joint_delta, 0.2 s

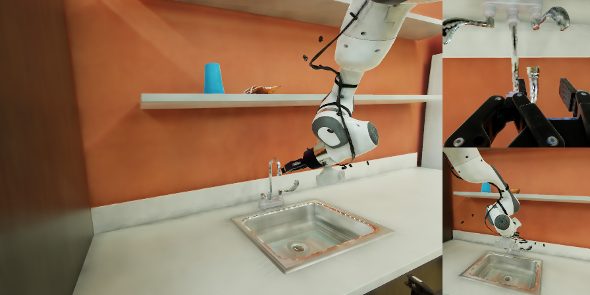R joints 12 15 -26 -129 134 145 -145, 653 -107 203, 87 17 -46, -18 98 3, 40. Camera -53 453 421, 92 -36 -13, -37 -93 -5

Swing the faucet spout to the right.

R497546504547489488502501
